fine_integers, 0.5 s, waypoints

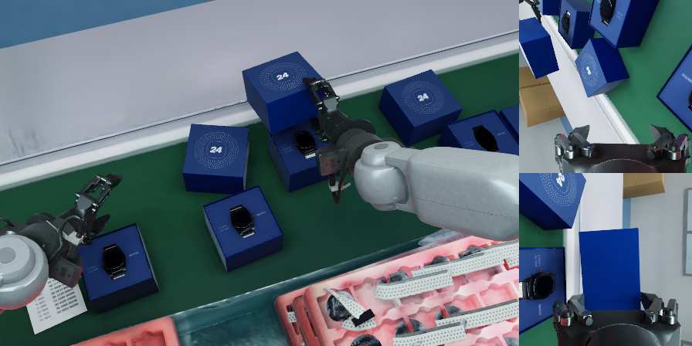R 719 -355 185, 90 4 -44, 44 3 90, 80. L 633 50 164, 61 -50 -62, -36 52 -77, 88. Camera 99 -49 1036, 49 -16 -86, -32 -95 0
71948,-35509,18515,14986,15853,9771,8041,63339,4981,16350,-8551,23325,-10425,8831

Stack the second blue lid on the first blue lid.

71384,-28016,17802,14748,16206,10052,6792,63347,4964,16342,-8552,23331,-10427,8940
